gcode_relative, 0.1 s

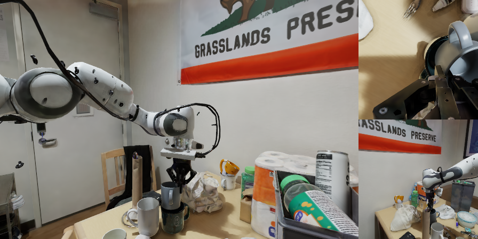R 705 76 169, -15 -9 -99, -53 85 0, 5. Camera 267 -459 545, 62 77 -12, 78 -63 0

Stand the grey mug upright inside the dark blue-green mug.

G91 G1 X0.1 Y-0.2 Z-2.1 A-0.2 B-0.3 C-0.1 S0.4
